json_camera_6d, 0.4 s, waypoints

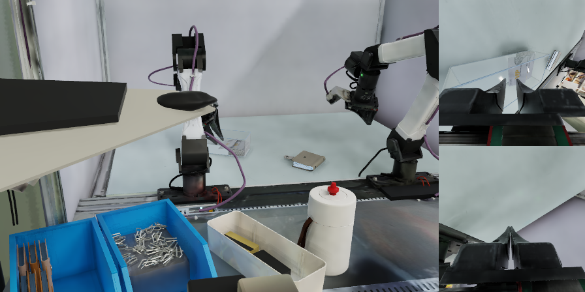R 496 -84 1419, -2 73 68, 20 -66 72, 0. L -4 -27 1489, 63 67 38, 77 -49 -42, 22. Camera 534, 0 -94 -35
{"right": {"position": [0.496, -0.084, 1.419], "rotation": [-0.980, -0.145, 0.135, 0.198, -0.664, 0.721], "gripper": 0.000}, "left": {"position": [-0.004, -0.027, 1.489], "rotation": [0.095, -0.556, 0.826, 0.768, -0.487, -0.416], "gripper": 0.022}}

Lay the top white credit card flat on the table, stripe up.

{"right": {"position": [0.496, -0.084, 1.419], "rotation": [-0.980, -0.145, 0.138, 0.199, -0.664, 0.720], "gripper": 0.000}, "left": {"position": [0.018, -0.017, 1.487], "rotation": [0.100, -0.545, 0.832, 0.757, -0.501, -0.419], "gripper": 0.022}}
